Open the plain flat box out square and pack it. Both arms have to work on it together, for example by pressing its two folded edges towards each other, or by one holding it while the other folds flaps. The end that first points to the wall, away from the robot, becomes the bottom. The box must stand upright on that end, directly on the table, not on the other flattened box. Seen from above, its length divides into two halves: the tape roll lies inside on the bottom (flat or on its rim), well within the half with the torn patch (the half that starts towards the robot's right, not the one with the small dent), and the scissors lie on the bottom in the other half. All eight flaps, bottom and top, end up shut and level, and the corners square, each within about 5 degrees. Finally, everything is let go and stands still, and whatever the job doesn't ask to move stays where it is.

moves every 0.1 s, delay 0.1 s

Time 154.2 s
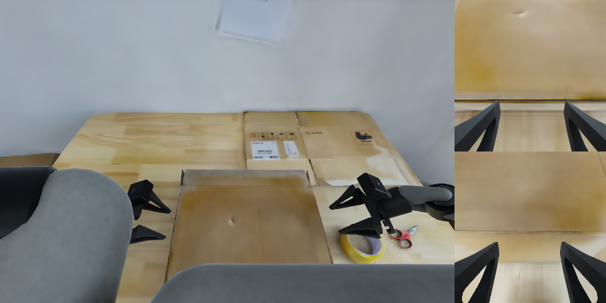C547 R568623314423563495500509600060e622530258 L471622309578563500501500400060e411527254

R490491528492498492500 L511493507501501512500
R489490533491499491500 L511495508501501513500
R490491534492499491500 L513494509502501512500
R488493532491499492500 L514496508502500511500
R487495531489500491500 L516498508501500510500
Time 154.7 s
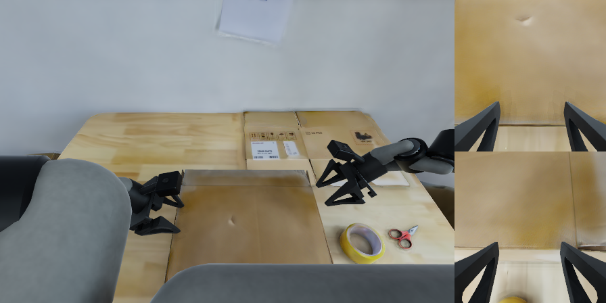C547 R561619328433571482500525597060e619533267 L478621310564577499501498400060e411524254

R484494529490500493500e490518527 L516498507502501508500
R479494527491500494500e487520529 L516501505502501506500
R479499525489501493500 L517504503501501505500
R477504518487501494500 L518503503501501504500
R474498523489500495500 L519503503501501503500
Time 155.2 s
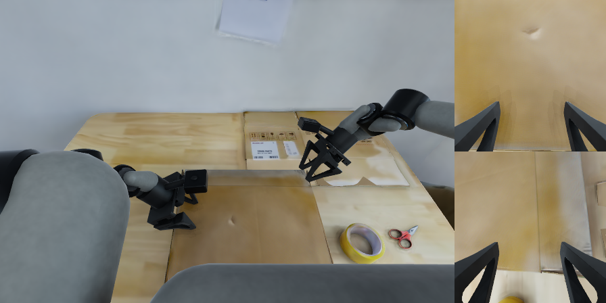C547 R550617340440573467504544590060e611540281 L487622312556583500502499400060e411532255

R478494525491500494500 L517502505501502504500
R481495522492501495500 L515503502500502503500
R485497515494501496500 L512502501501501502500
R490499513495501496500 L508504501e504504508
R493499512496501497500 L506505502501500502500e505502508
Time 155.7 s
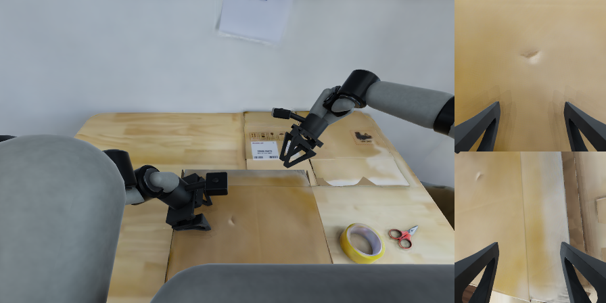C547 R540615348445572457507555583060e600544293 L496623310554584498499498400060e411540258

R495500511496502497500 L501504510503500503500
R496500508497501497500 L500502511503500503500
R498500507497501498500 L500505505
R501500505e492492505 L497507504e504497506
R504501504e495491503 L496508503e504494506
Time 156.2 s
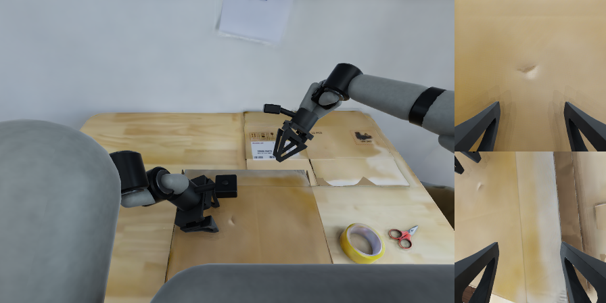C547 R537614351446570454509560580060e594544298 L497625311552585498500498400060e413541260

R504500503 L496505507502500502500
R503500504 L499502509503500501500
R502501504 L498506505
R503501503 L495506505e503495505
R503501502 L495504504e503493504
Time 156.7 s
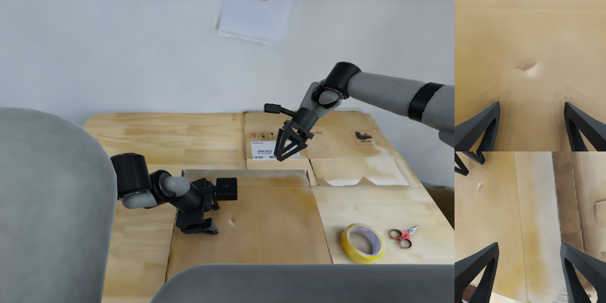C547 R537614352447571453510560580060e592542299 L497627311551586499500499400060e414540262

R502501502e498495501 L496501505
Re497495501 L497501504
L497502503
R498500499 L497502503
R499501498 L498502503
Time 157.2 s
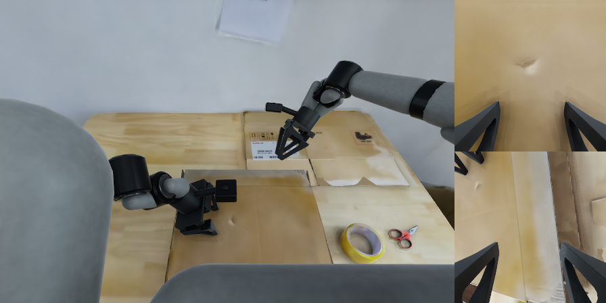C547 R538614353447571454511559580060e592541299 L497627311551586499499499400060e414539263

L498501502
L498501502
L498501502
L498501502
L498501502
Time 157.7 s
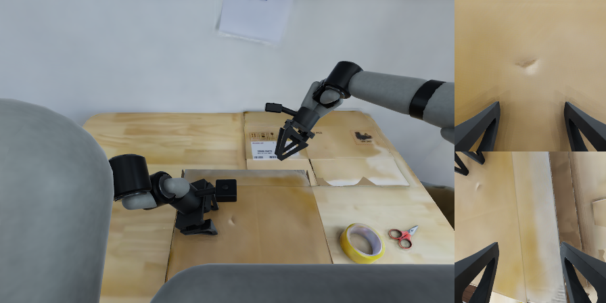C547 R538614352447571454511559580060e591541299 L497627312551586499499499400060e414539263

L498501501
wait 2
R500515500498500500486 L500501500500500500486
R499530499496500500486 L500501500500500500486
R499536497495499499493 L501501499500500500493
R498535492493499500500 L501501498
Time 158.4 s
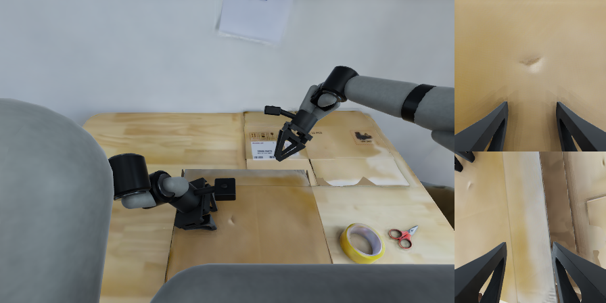C547 R538622353447571453511561579045e589544300 L496627313551586500500500400045e415539263

R497530494493499501500 L502500498e503493504
R498519488492500502500 L501500499e504492505
R498510480492500501500
R498498479494500501500e506494497
R501493481495501500500e510489495 L501501498
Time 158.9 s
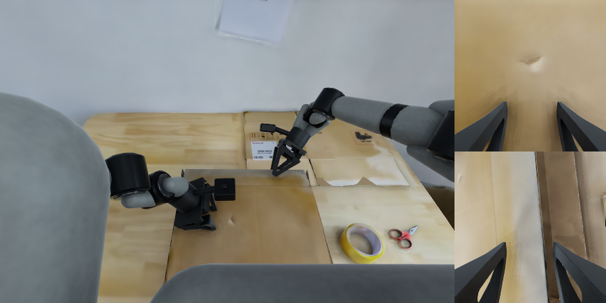C547 R536629346446563444507570571045e586549301 L496627313550586501500501400046e415537264

R505484491 L501501498
R502474496
R500471494 Le504492505
R501474491 Le504492505
R502484493
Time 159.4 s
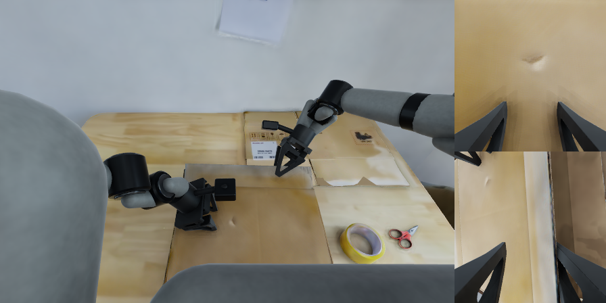C547 R536619342446562443508571570045e591542299 L496627313551586501500501400046e416536264

R503489492
R502491488
R502491487e507486494
R502493491e504487496
R502495493
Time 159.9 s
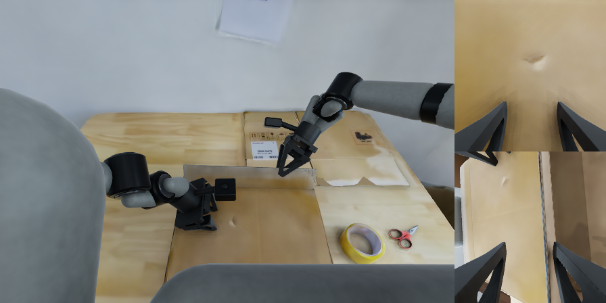C547 R537614337446562443509571569045e595537296 L497627313551586501500501400046e416535265

R500497493501500500500 Le503494504
R500499492 Le503494504
R500500492
R500500492
R500500492
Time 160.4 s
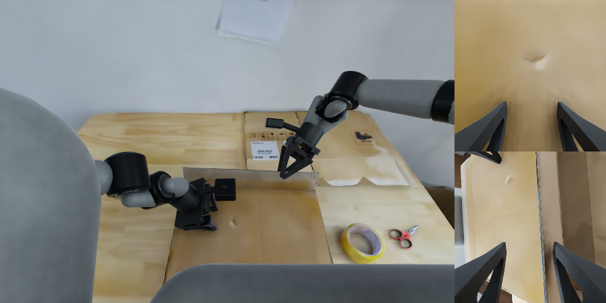C547 R537613335446563444509570571045e596535295 L497627313551586501500501400046e417534266

R500500493500500500500
R501500494
R501500496
R501501497
R501501498
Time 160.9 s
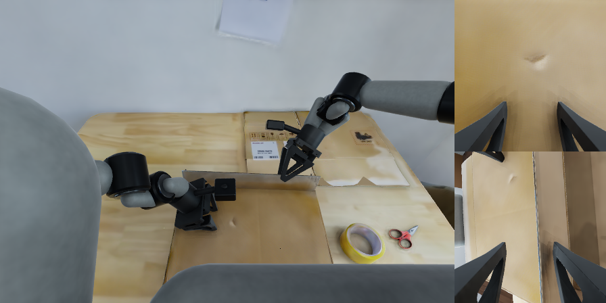C547 R537613333446564445509569571045e598534293 L497627313551586501500501400046e417534265

R501501498
R501501498
R500501498
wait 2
R501491511503503499500
R501481522507506499500
R501481522507505499500
R501492529511501498500
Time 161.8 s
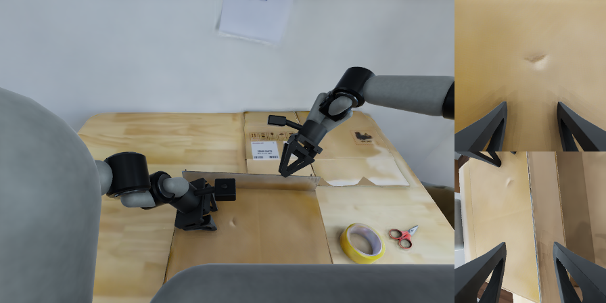C547 R537608338444567451513565575045e598533293 L497627313551586501500501400046e417534265

R502507534514499497500 L501499499
R502509528512499497500
R501516518507494495500 L501495499
R505527515506489491500 L500491499
R506533512505486489500 L500487500e503485499
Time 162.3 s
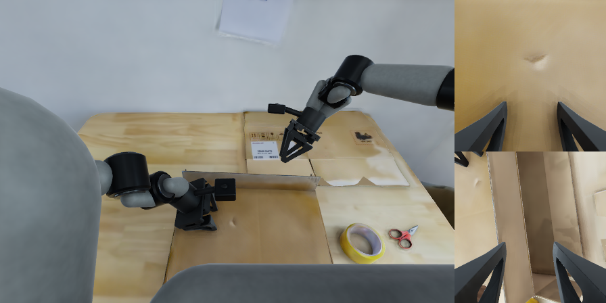C547 R541614350455580461515550585045e594533296 L497627312551586501500501400046e417533265

R504536507504485488500 L499485501e503483499
R502536499502488491500 L490487504499502502500
R499536492501491494500 L482490506498503502500
R500531490500495496500 L480493506497502502500
R502530489501497496500 L476493509498502503500
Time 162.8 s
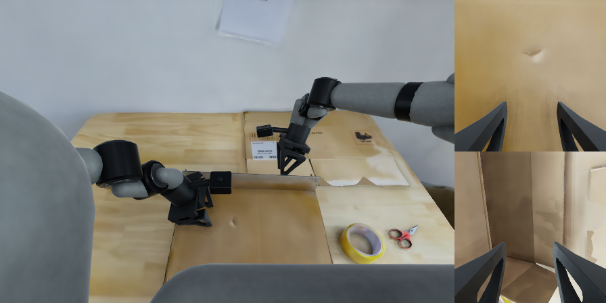C547 R543631348475586456507547588045e587539300 L491622314549587498498498400046e417527263

R501531487501498497500 L474494508497503503500
R500535482500498497500 L469494511497503504500
R498524486 L480495508499502503500
R497523491e500518499 L488496505500502502500
R499529495501499499500 L489497503499502501500
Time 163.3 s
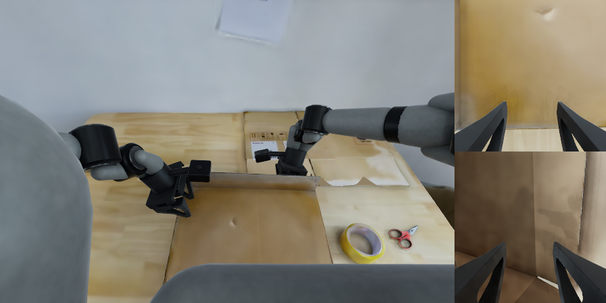C547 R545644342480587456506546588045e586546300 L482620317545589492496494400046e417524261

R498529496 L491497503
R497528495 L494498503
R499520501
R498517502
R497510503 L499498501
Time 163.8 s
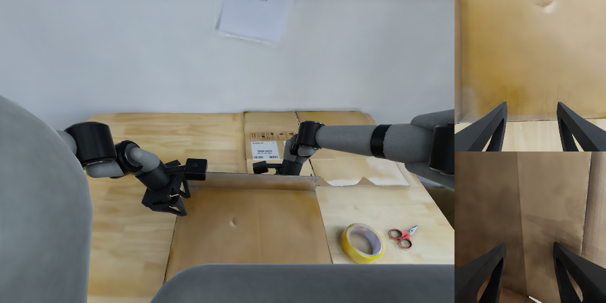C547 R544654340481587455507547588045e584552300 L480620317545589492495493400046e417523261

R497506502 L498498501
R498494503502499501500 L486497510497501504500
R498483504 L475497518494501506500
R497482505 L479496519497501505500
R505475512503500500500 L484499516497501504500
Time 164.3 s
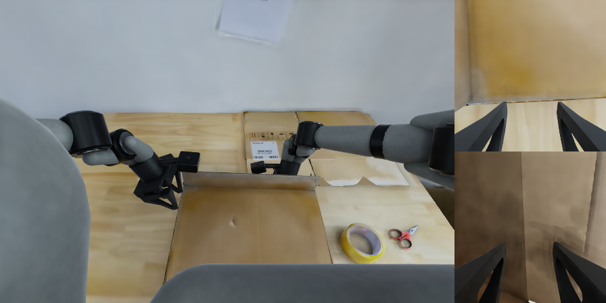C547 R542651341481588456505545589045e585551300 L472618324539591488495489401046e417524263

R509470513 L485501516494501505500
R510466514502501501500 L483502520494501506500
R510465516503501501500e512484496 L487502519495501505500
R510466515 L489504516494501504500
R512466517502501501500 L489504517494501505500
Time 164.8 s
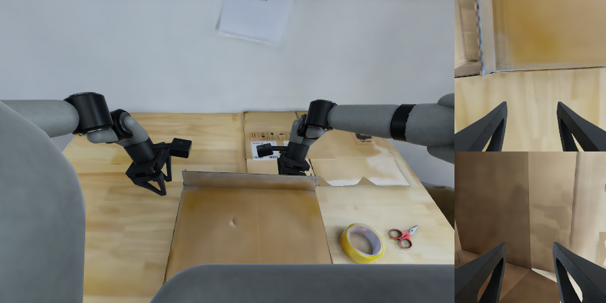C547 R546636346479588459505543590045e590543299 L464619331532592478493479403046e419527270

R509477513 L494503511497501503500
R516482510 L499505515495501503500
R523483506501500501500 L498508521492501504500
R525484506 L501508522494501504500
R531490505 L508510520494502503500
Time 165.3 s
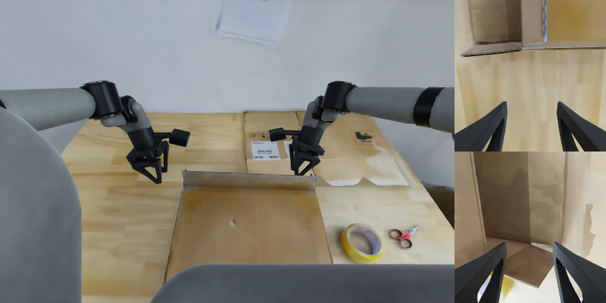C547 R556627350478589460507542590045e594538297 L461621341524592469494470405046e424532280

R532498502 L508513522492502504500
R533502500 L509513523493501504500
R524502501 L510508513496501501500
R515508501 L509510509
R508512501 L504513510498500501500e516506513
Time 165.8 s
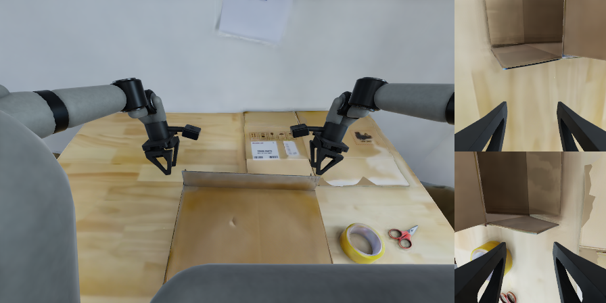C547 R569626350478590461508541591045e598536293 L464626350520590462494462408046e433540290

R505514500 L503514509e517506514
R504512501 L508511506
R503509502 L508507507
R503507502 L504507506
R502506502 L502506504
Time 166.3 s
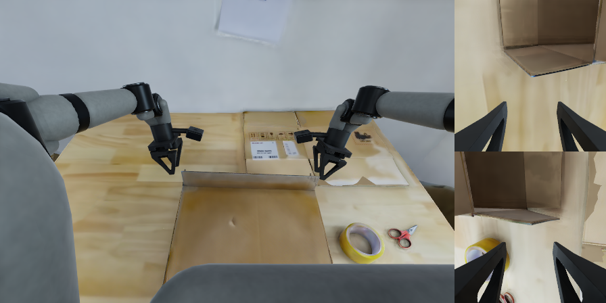C547 R571631349478589460507542590045e598538293 L465631354519590461495461408046e438543294

R501506503 L503505502
R501505503 L503504503e510498506
R501505503 L503504503e511497507
R502505503 L503503504
R502505503 L505501506
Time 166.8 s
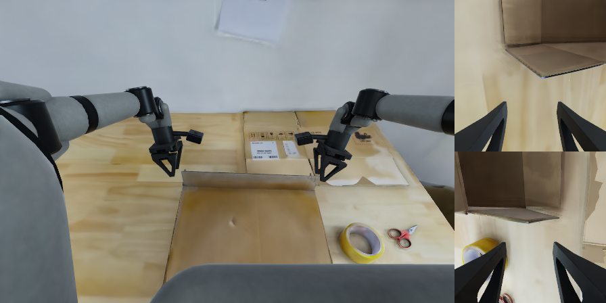C547 R572633349478589460507542590045e598539294 L465634354519589458495459409046e441544296

R501504502 L503500504
R499502502 L502500503
R499502503 L502500502
R499501503 L502500502
R499501502 L502499502
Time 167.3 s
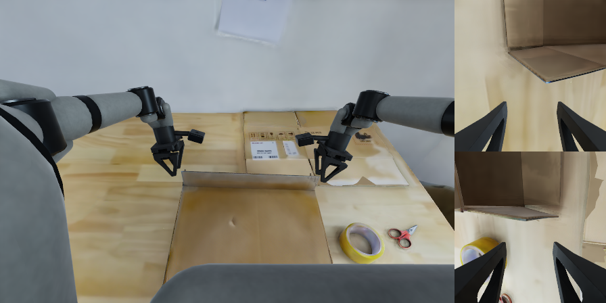C547 R572633350478589460507542590045e598540294 L465635355519589459495459409046e442544297

L501500502
L501499502
hold
hold
hold
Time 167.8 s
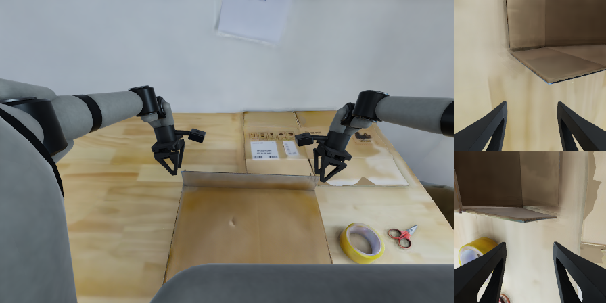C547 R572633350478589461506542591045e600539291 L466634355519589459495460409046e439543295

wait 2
R502502493506501506500 L499501491504498493500
R504503485511502513500 L497501482508497487500
R511503477511503516500 L490502474510496485500
R517506476510505514500 L487506471509494485500
R512505476510504514500 L491505470508495485500
R506504475511503516500 L492503473509496485500
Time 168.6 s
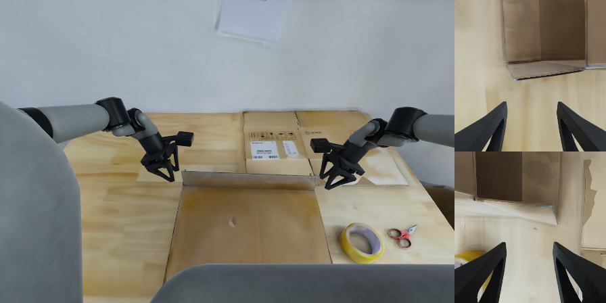C547 R575635343455587482501521598045e611538280 L465633347544587479493480402046e427540283

R506504476511503516500 L494503473509496484500
R507506475510503515500 L493504472509495484500
R507512476509503513500 L496504471507495486500
R502515477508503512500 L499504472506496488500
R495525479504502508500 L505502478504498492500
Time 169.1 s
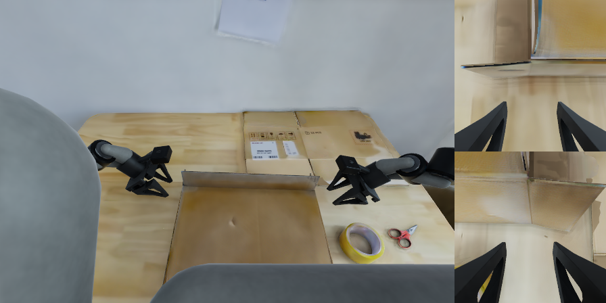C547 R576638333434575500501501600045e617540270 L463633336567575497497498400046e418539271

R492532483501501504500 L508503482501499496500
R490531487 L510501486
R486524491 L513500490
R486517494 L512501491
R488514496 L511502493
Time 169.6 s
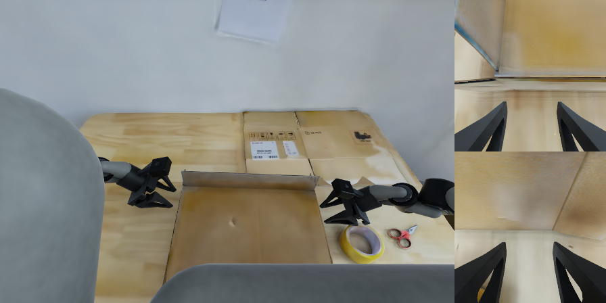C547 R571649328431572502502499600045e617547270 L469633330570571498497500400046e417538268

R494510496 L506501496
R495507497 L506501497
R495504498 L508501497
R495504498e502504497 L508501497
R496502498e502503497 L507501497
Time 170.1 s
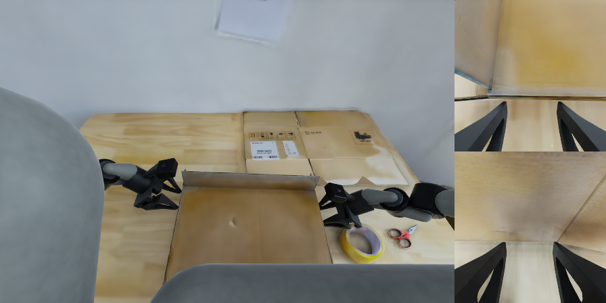C547 R568652327431572502502499600045e616550271 L472633329570571499498500400046e417538268

R496501498 L507501497
R498501498 L508500497
R496501498 L509500497
R495501498 L510500497
R495500497 L511500497
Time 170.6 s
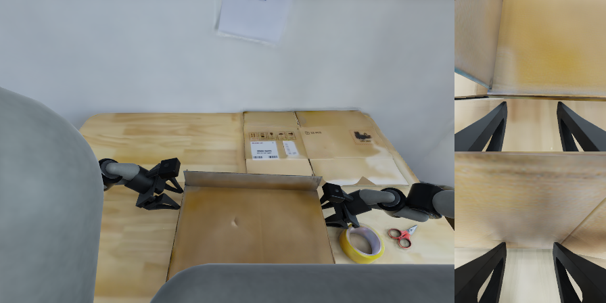C547 R568652328431572503503499600045e617550270 L473633329569572499499499400046e417537268

R495500497 L509500497
R495501497 L508500497
R494501497 L507500497
R494500497 L507500497
R494500497 L507500497
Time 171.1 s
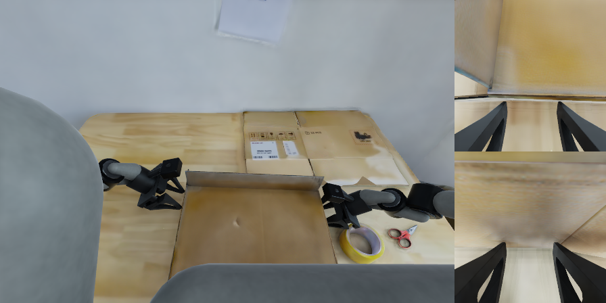C547 R568652328432573503503499600045e617550270 L474633329569572499499499400046e417537268

R494500498 L505501498
R495499500 L503500499
R496499500
R496500500
R497500500
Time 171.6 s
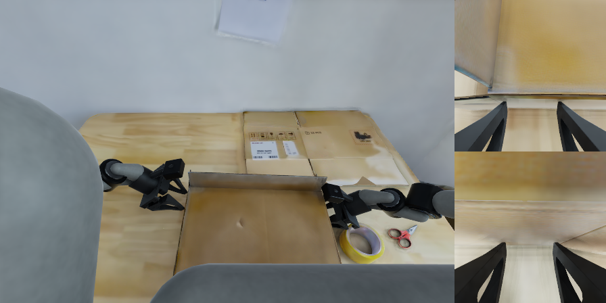C547 R567652327431573502503499600045e617550270 L475633329570572498498499400046e417537268

hold
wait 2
R504500500 L497501500
R507500500 L495501500
R510501500 L493501501
R512501500 L492501501
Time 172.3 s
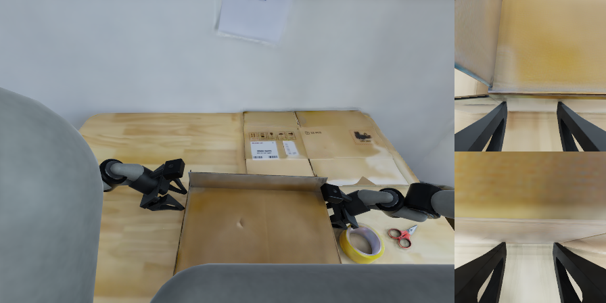C547 R567652327431572501502500600045e617550270 L475633329570572498498499400046e417537268

R513501500 L493501500
R513502500 L492501500
R514502500 L491501501
R515502500 L490501500
R513502500 L491502500
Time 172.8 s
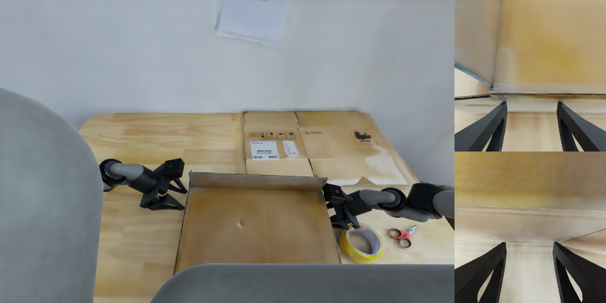C547 R567652327430571500500500600045e617550270 L475632329570571498497500400046e417537268

R511502501 L492502500
R511503501 L493502500
R511502501 L493502499
R508502500 L493502499
R503501500 L495501500
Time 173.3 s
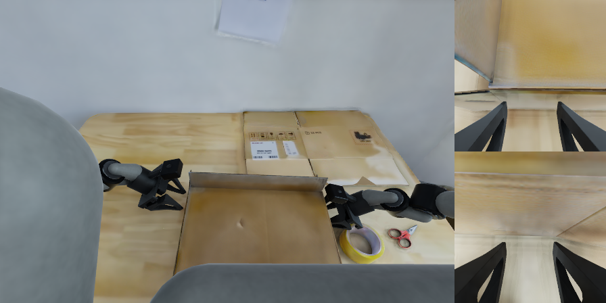C547 R570652327431572501501500600045e617550270 L474633328570572498497499400046e417537268

L497501500
hold
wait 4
R507488500 L494514500
R513475499 L489528501501501500500
R514476499 L491529498
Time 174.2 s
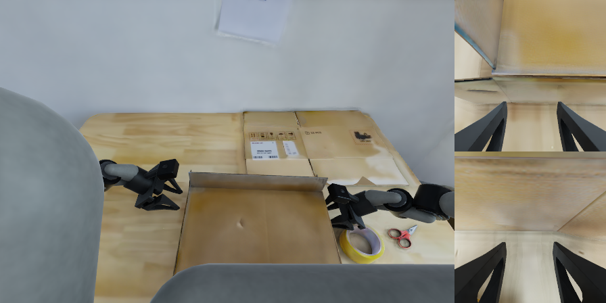C547 R573649326431572501503501600045e617548269 L469637330569572499498501400046e417540269

R507473503 L502528496
R501473500 L504526500
R498473500 L502525503
R501484503 L503516499
R500490500 L507511501
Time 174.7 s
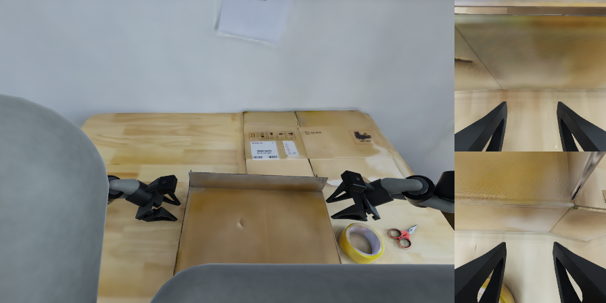C547 R575637327430571502502498600045e619539266 L469649327569572496496498400046e419549271

R494491499 L509510503
R491489500 L508510504
R493492502 L507507501
R493496501 L506504501
R494499500 L506501502
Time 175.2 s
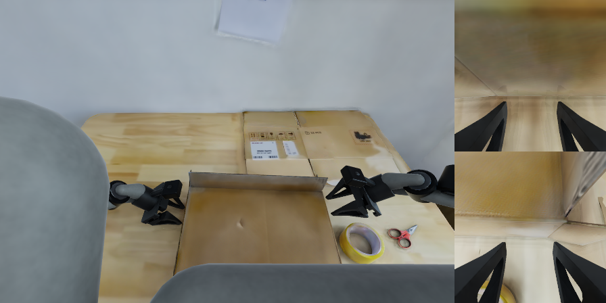C547 R572634326430572501501500600045e620536265 L472652328570571497496499400046e420552272

R494499501 L505501502
R494499501 L505501502
R494499501 L505501502
R494499501 L506500502
R494499502 L507500502
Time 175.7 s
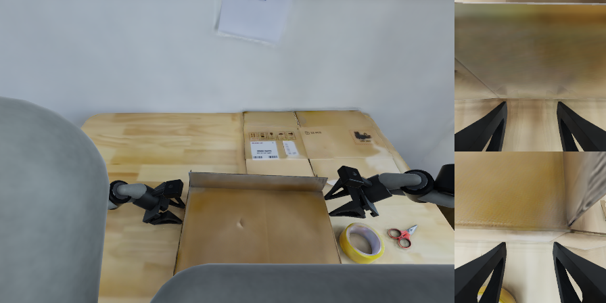C547 R570634326431572501502500600045e620536265 L472652328570572497497499400046e420552273

R494499502 L507500502
R497499501 L505500501
R497500501 L503501500
R498500501 L503501500
R498500501 L503501500
R498500501 L503501500
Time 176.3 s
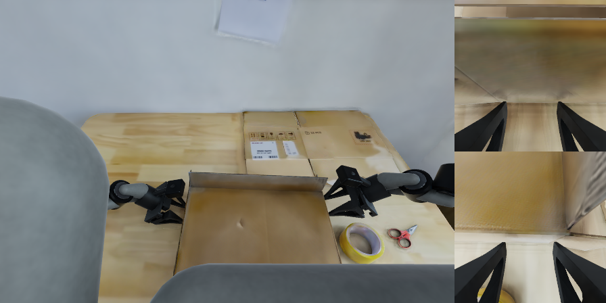C547 R570634326431572501502500600045e620536265 L474652329570571498497500400046e420552273

R498500500 L502500500
hold
hold
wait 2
R498500500500501500500 L501501500
R497500500
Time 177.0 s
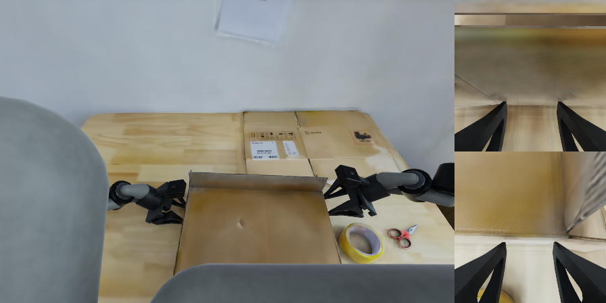C547 R569634326431572502503500600045e620535265 L474652329570572498497500400046e420552273

R496500500 L502501500
R497500501 L502501500500499500500
R495499501 L502501500
R494499500499500500500 L502500499
R494499500 L502500499
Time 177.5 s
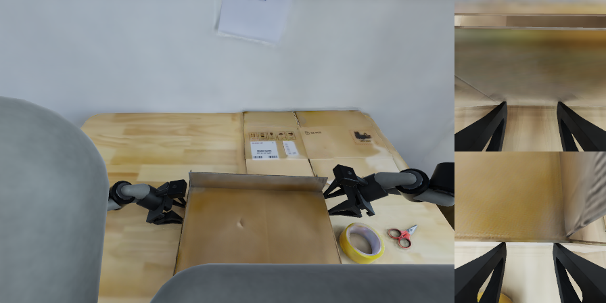C547 R568634327432573502504500600045e620535265 L474652329569572499498500400046e420552273

R494499500 L502500499
R494499500 L502500499
R494499499 L502500499
R495499499 L502500499
R497499499 L502500499
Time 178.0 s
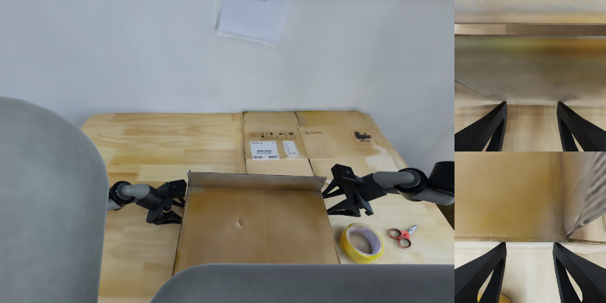C547 R567634327432573502504501600045e619535265 L474652329569572499498500400046e420552273

L502500499
hold
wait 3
R499501500
R498501500 L501501500
R498501500
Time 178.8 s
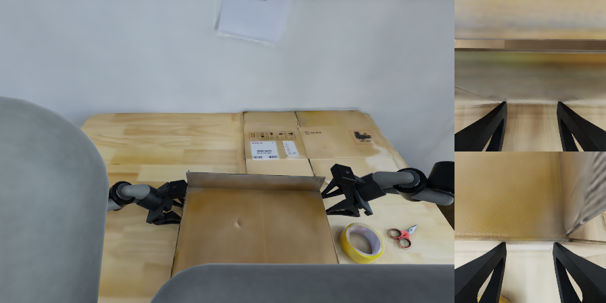C547 R566633327431573502503501600045e619535265 L474652329569572499498500400046e420552273

R498500500
hold
hold
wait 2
R509500500 L490498502
R519500500 L479495502
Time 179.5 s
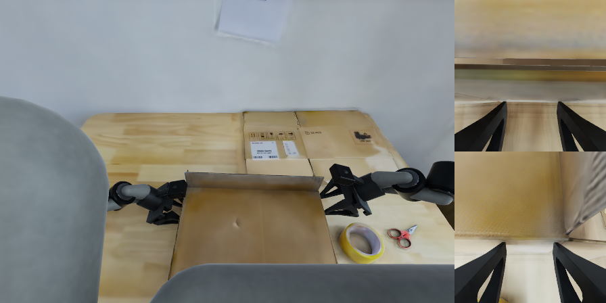C547 R566633326431573502503501600045e619535265 L474652329569572499498500400046e420551272

R527500505 L472484506
R531502509 L469475510
R523504506 L474480509
R518504506498501497500 L480476514500499503500
R518504510497500496500 L485472513497500504500
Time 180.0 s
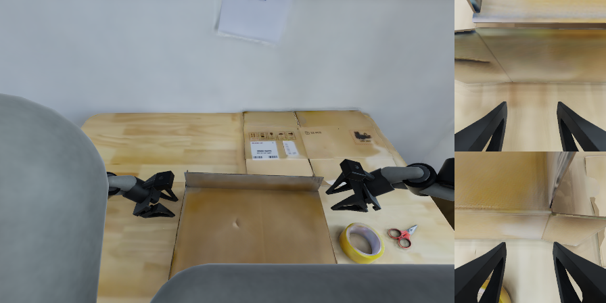C547 R572632329431572500502501600045e619536266 L467644331570572498497500400046e419546272

R517503512498501496500 L487477512498500503500
R513504514495500492500 L488484516496501508500
R510504517491499488500 L491492516491502513500
R506501524490498485500 L497493521490503515500
R505498527491497484500 L500493524490503515500
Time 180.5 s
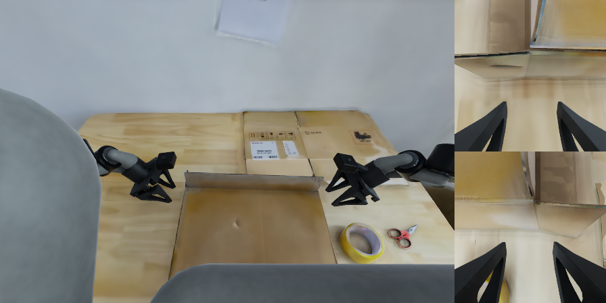C547 R574634335441580489500514599045e616538272 L467636339559580488494489401046e421541276

R505500525490497483500 L498497522489502516500
R506501524490498483500 L497496523490503516500
R506500517494499490500 L497495517495502510500
R506499516495499491500 L497495515495501509500
R510502513493500489500 L493498512492500511500
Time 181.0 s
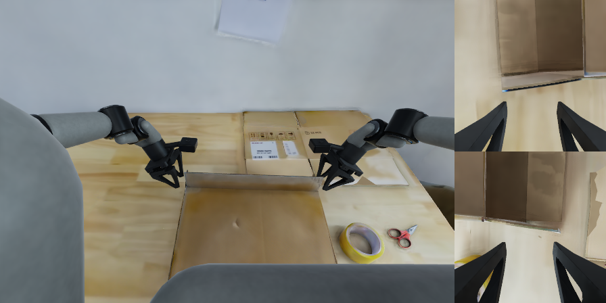C547 R571633344459587473498529596045e609540283 L468635347540588473493474404046e429542286

R511502515494500488500 L495498514493500510500
R504499512497500494500 L498495511497501505500
R506499510498500495500 L494495509497500505500
R511501508497501493500 L490498507495499507500
R514501509497502492500 L491498508496498507500
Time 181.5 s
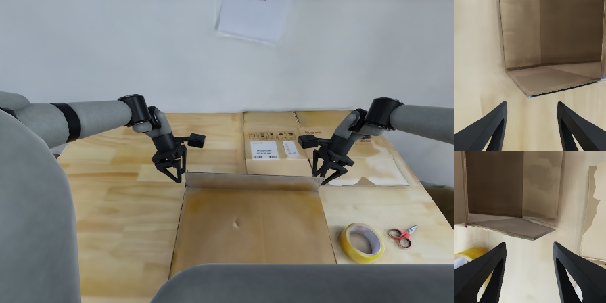C547 R571634348470589465499536593045e603542289 L468636350528589465495465407046e435543292

R511499509497501494500 L497496508497499504500
R507499508497501495500 L494497507497499504500
R509500508498501495500 L491497506497499505500
R510500508498501495500 L492497506497499505500
R510500506498502495500 L493497505497499504500
